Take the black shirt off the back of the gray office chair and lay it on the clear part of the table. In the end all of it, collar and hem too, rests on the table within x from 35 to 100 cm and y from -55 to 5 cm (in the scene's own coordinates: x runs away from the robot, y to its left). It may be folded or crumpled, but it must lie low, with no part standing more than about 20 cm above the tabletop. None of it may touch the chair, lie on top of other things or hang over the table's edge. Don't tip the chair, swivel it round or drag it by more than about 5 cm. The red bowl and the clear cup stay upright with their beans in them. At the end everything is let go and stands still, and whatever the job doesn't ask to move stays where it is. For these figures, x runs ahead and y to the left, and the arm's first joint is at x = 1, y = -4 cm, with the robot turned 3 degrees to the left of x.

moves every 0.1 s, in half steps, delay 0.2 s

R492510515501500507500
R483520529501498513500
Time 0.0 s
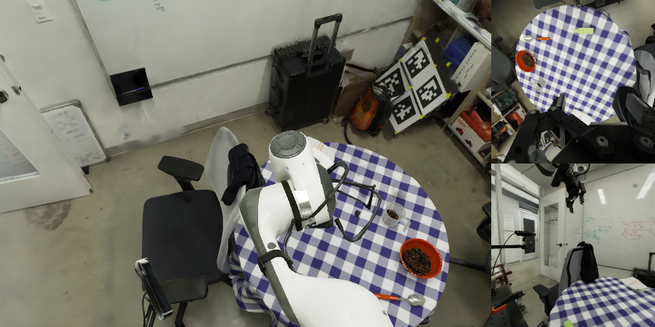C557 R542718353524597506403523511088e545649231

R475532550502496520500
R469536558505496523500
R461542570506496530500
R457548577506496533500
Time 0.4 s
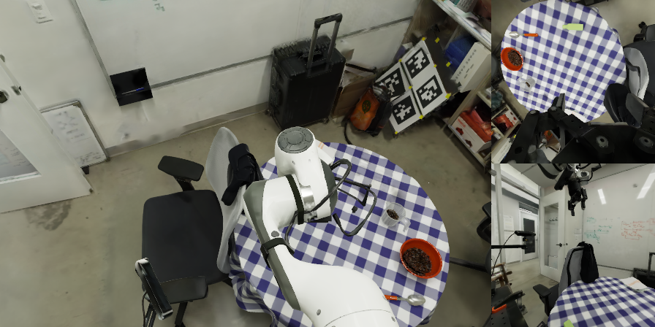C557 R538723360513599507401513510088e545649236

R453552586505494536500
R451552588507494537500
R451550588507494537500
R452550587507494537500
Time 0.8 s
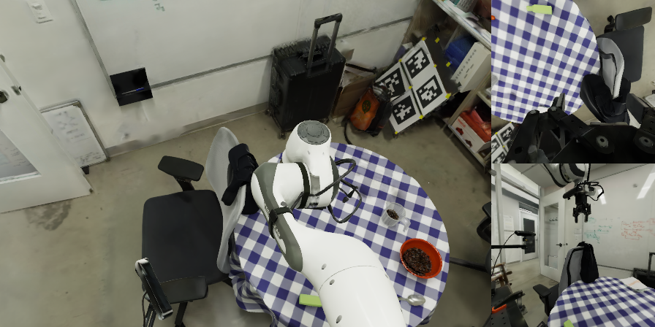C557 R527735379485598512401484506088e546650253

R452550584505494536500
R457546580507496534500
R464536568504496529500
R467530559504496526500
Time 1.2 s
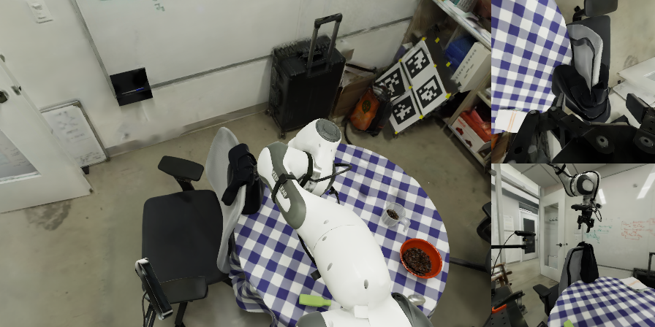C557 R518745394463592515407462502088e546654268

R474520545503496519500
R481516536504498516500
R491506517501500507500
R497498506
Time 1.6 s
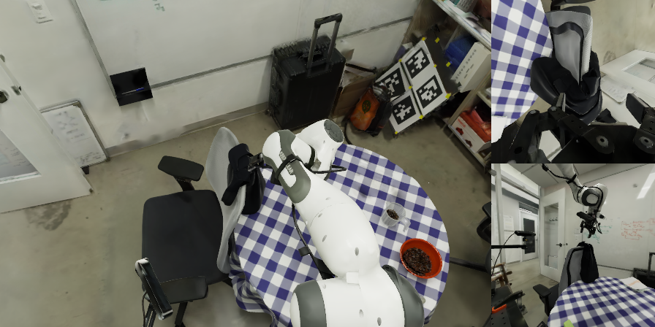C557 R512752405448584516415448498088e547660280

R499496499
hold
hold
hold
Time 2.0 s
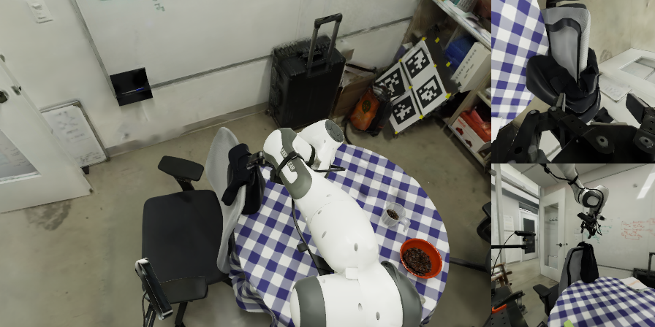C557 R511752406446583516416446498088e547661282

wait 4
R495514510501500507477
R489530518502500511477
R485546525502500511480
R479548527501500507489
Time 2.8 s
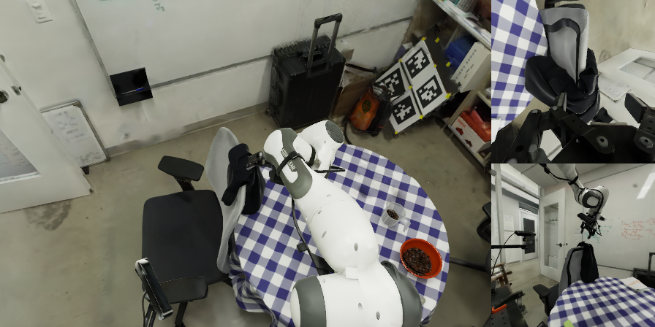C557 R511753407444581516417444498081e547662283

R472538520
R472536517
R477526510
R483518508
